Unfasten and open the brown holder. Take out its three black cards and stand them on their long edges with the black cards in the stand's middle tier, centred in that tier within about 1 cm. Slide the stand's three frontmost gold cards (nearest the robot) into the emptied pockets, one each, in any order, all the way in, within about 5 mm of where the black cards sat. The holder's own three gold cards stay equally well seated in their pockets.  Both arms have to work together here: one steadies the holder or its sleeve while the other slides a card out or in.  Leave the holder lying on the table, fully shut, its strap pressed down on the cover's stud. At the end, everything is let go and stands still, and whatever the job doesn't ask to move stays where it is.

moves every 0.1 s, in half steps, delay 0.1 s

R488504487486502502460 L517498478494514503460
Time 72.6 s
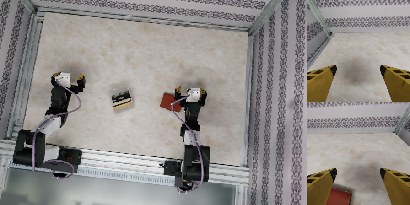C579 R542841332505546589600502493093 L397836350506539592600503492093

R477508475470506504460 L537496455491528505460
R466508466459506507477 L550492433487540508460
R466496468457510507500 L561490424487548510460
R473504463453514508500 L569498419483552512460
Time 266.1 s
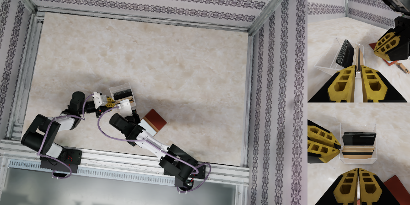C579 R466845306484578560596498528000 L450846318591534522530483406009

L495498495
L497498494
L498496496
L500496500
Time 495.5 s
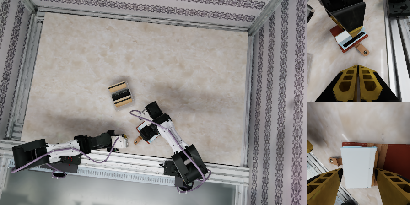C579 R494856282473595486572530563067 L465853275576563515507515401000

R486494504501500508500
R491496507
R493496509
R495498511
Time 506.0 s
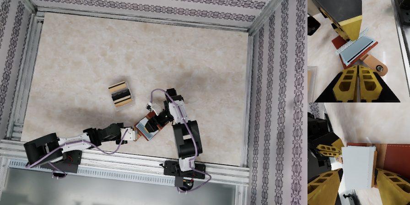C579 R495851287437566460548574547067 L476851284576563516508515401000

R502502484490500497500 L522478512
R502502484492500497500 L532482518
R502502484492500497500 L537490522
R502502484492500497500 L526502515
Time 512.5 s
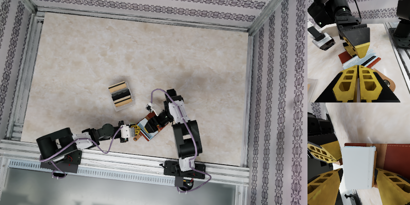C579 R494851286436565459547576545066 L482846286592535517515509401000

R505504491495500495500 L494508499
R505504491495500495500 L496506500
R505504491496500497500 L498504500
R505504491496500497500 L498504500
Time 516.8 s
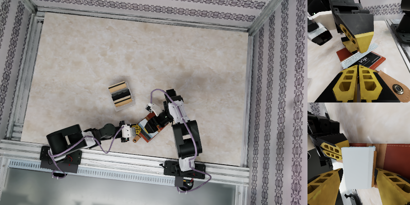C579 R494851286436565459548575545066 L482852287592535517515509401000

R503502494 L511500509
R503502494 L513498510
R503502494 L518496514
R503502494 L522494517
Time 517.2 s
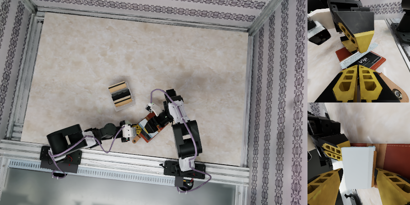C579 R494851286437565459548575545066 L483852287592537516514508401000

R503502494 L522492517
R503502494 L520488518
R503502494 L520488518503498496500
R503502494 L520486518503496494500
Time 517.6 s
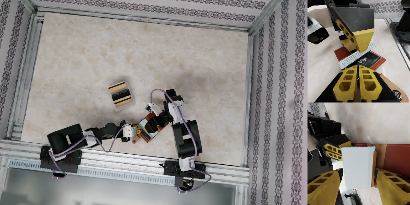C579 R494851286437565459548575545066 L483853286592538515513507401000

R503502494 L520486518503496494500
R503502494 L520484518503496494500
R503502494 L518484518505496493500
R503502494 L518482518505496493500
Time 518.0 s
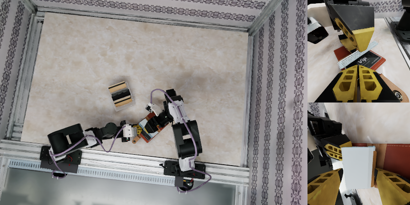C579 R494851286437565459548575545066 L483854286591538514512507401000

R503502494 L518480518505496493500
R503502494 L514476516505496491500
R503502494 L514476516505496491500
R503504494 L512474517505496489500
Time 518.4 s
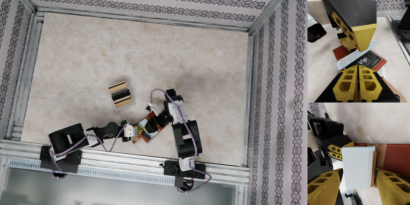C579 R494851286437565458549575545066 L484855287591540514512507401000

R503504494 L512474517505496489500
R501500492498500498514 L510474513507496489490
R501496490498500498511 L507476509507496489500
R501496490498500498507 L507476511507496489500
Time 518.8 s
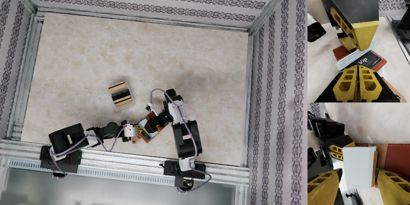C579 R494850286436565458548576544073 L484855287591540514512507401000

R503500492 L507476511505496489500
R507492495 L507476509505496489500
R514486498 L507476511507496489500
R520478502 L507476511507496489500
R527472505 L507474511507496489500
R535462510 L507474511507496489500
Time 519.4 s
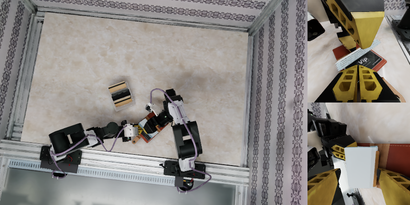C579 R494849285436564457548576543076 L484855287591540514512507401000

R538458518 L507474509505496489500
R536458534512496499500 L506476503503500492500
R535464536516494498500 L504482500503502494500
R532470532516494498500 L504486498
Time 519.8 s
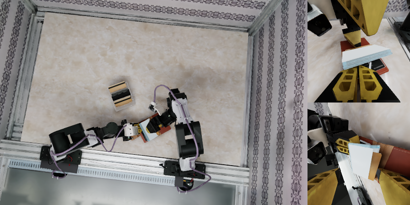C579 R498845285436561454549579537076 L484853288591537517515509402000

R530476529516494498500 L502488498
R528478529516494498500 L502492498
R528478529518494498500 L502494498
R528478531518494496500 L500494500
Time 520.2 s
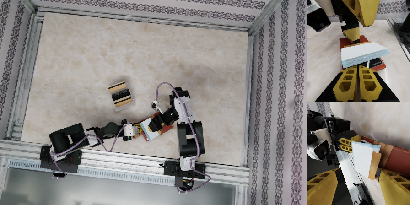C579 R500842286435561454548580536076 L484853288592536517515509402000

R528480531518494496500 L500494500
R523482527518494496500 L500494500
R519486526516494496500 L500494500
R517490522516494496500 L500494498
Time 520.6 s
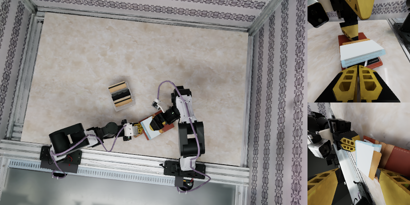C579 R501841287435561454548579537076 L484853288592536517515509402000

R517490524518494496500 L500494498
R517490524518496498500 L500496498
R517490524518496498500
R515492520516496498500
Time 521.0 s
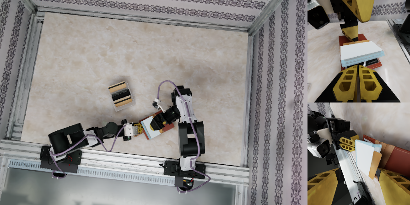C579 R502840288436562454549579538076 L485852289592535517515509402000

R510492513512496499500 L500504498
R505496505508498497500 L500504498
R504496503 L498504498
R502496504 L498504498
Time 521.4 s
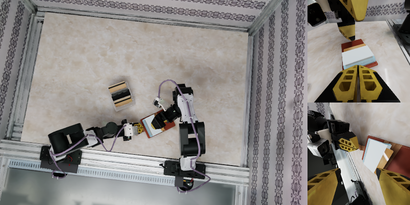C579 R503840289437564456548577542076 L485852288592535517515509402000

R500496504 L498504498
R500496504 L500504498
L500504500
L500504500
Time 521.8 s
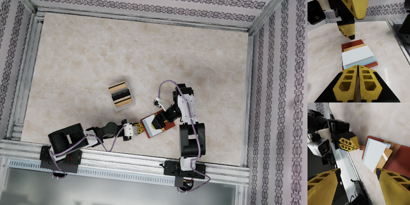C579 R504839290438565457549576543076 L485851288592535517515509402000

L500504500
L500504500
L500504500
L500504500
L498504500
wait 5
R498506500509506489516 L483502490495494505500
R496510500517512478516 L468500482491490509500
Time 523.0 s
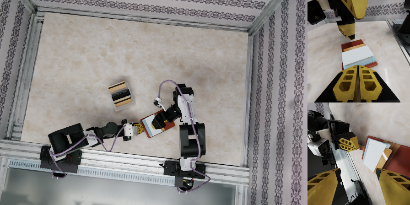C579 R504839290438565457549576543080 L485851288592535517515509402000

R496514497522518469508 L452498472486484514500
R495520495524520463500 L446498470484482516500
R496530498522522461500 L444506467482480520500
R498534502521524459500 L438518471481478524500
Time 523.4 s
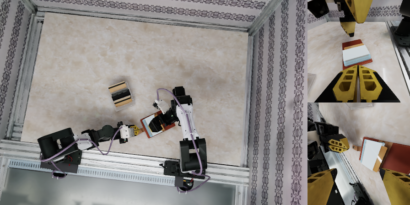C579 R503838288444578471562562547092 L480847285591537519518506402000

R499536506523526459500 L449526482485480522500
R499534510525528457500 L465532490488484520500
R502532514527528456500 L475536497492488517500
R502532516527528458500 L479532496493492513500
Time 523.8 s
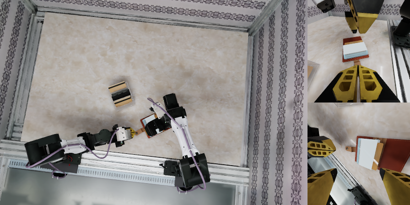C579 R501840286459590485577543547092 L475847282587543522524502403000

R502540518527522458500 L483522496495494509500
R502546518524516463500 L485518496497494508500
R503544522522512467500 L487516495497496506500
R505534522519510476500 L494508497
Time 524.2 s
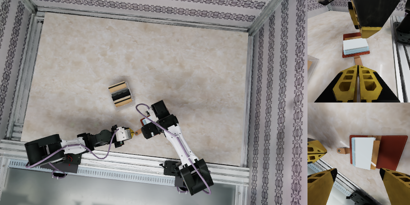C579 R500844285477597496587523544092 L473850282585547523526501403000

R502532520516508480500
R502534516516506480500
R499536512513502478500 L502496500
R499538510513502478500
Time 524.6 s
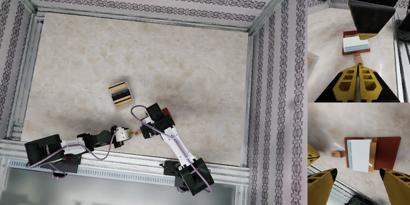C579 R500846286485599503589512543092 L472851282584549524527501404000

R499540512513502478500
R501536512510502483500
R503530512508502487500
R503524512507502491500
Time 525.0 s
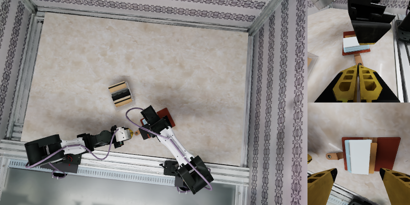C579 R499849286493600506590504544092 L472850282584548524527501404000

R501522508505500493500
R501522506503500494500
R501524506503500494500
R500520504
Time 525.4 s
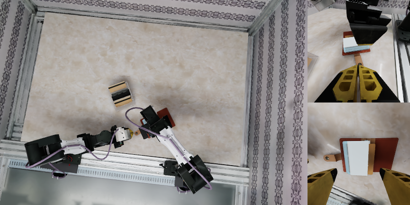C579 R500850286495600508590502543092 L472850282584548524527501404000

R498512504
R498504504
hold
hold
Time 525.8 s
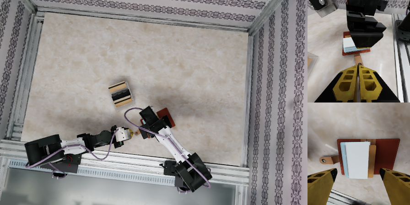C579 R500852287496600509590499543092 L472850282584548524527501404000

hold
hold
R500510498
R496518498
R496516498
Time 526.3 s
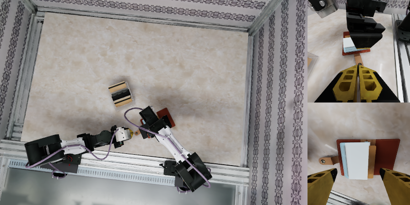C579 R500853287497600509590499543092 L472850282584548524527501404000

R494514501
R494512503
R494510503
R496510502
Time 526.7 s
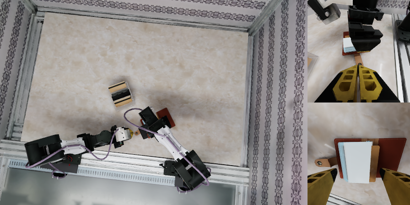C579 R499855287497600508590499543092 L472850282584548524527501404000

R496510502
R496510502
R498512500
R496506502
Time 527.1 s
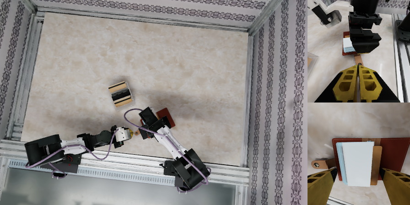C579 R499857287497600508590499543092 L472850282584548524527501404000

R496502502
R496500502
hold
hold
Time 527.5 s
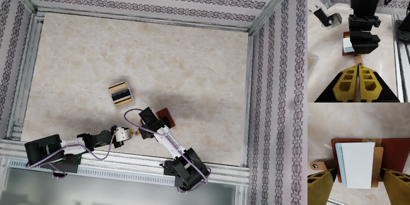C579 R499858287497600509590499543092 L472850282584548524527501404000

hold
hold
hold
R500498500
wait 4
R500498500500500500491
R500498500500500502491
R500496500500500502495
hold
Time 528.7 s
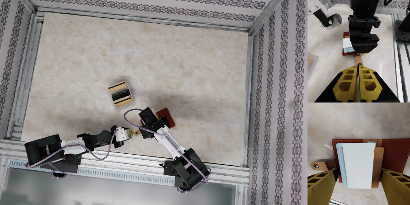C579 R499858287497600509590499543084 L472850282584548524527501404000

hold
hold
hold
hold
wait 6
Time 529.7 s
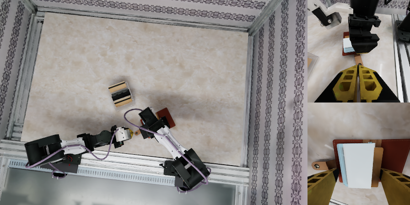C579 R499858287496599509590500543084 L472850282584548524527501404000

hold
hold
hold
R500502500
R500504500
R500504500
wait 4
R500502500500498498495
R500502500500498498495
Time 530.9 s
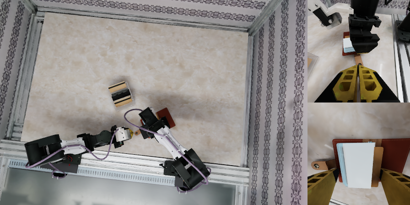C579 R499858287496600509590500543083 L472850282584548524527501404000

R500502500500500500494
R500502500500500500494
R500502500500500500494
R500502500500500500494
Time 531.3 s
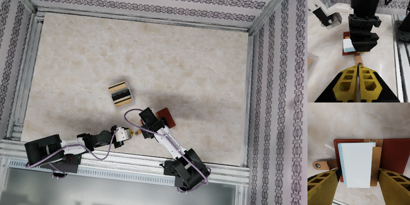C579 R499858287496600509590500543074 L472850282584548524527501404000

R500502500500500498494
R502502502500500498494
R502502502500500498494
R502502502500500498494
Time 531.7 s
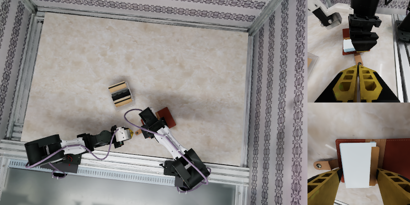C579 R499858287495600509590501543070 L472850282584548524527501404000

R502502502500500498495
R502502502500500498507
hold
hold
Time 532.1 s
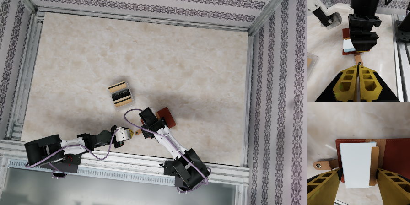C579 R499858287495600509590501543069 L472850282584548524527501404000

hold
hold
hold
hold
hold
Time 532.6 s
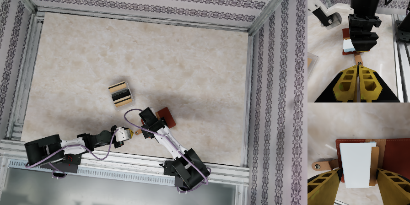C579 R499858287495600509590501543069 L472850282584548524527501404000

hold
hold
hold
hold
